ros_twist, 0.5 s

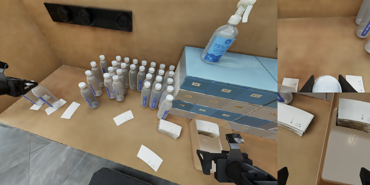R 489 -314 146, 56 14 -82, 25 -97 0, 94. L 546 536 209, 82 0 -57, 0 -100 0, 31. Base. Camera 363 -51 571, 61 15 -78, 27 -96 3

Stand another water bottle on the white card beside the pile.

right_twist: {linear: {x: 0.000, y: 0.000, z: 0.000}, angular: {x: 0.00, y: 0.00, z: 0.00}}
right_gripper: {position: 0.095}
left_twist: {linear: {x: -0.009, y: 0.012, z: -0.021}, angular: {x: 0.00, y: 0.01, z: 0.03}}
left_gripper: {position: 0.012}
cmd_vel: {linear: {x: 0.000, y: 0.000}, angular: {z: 0.000}}
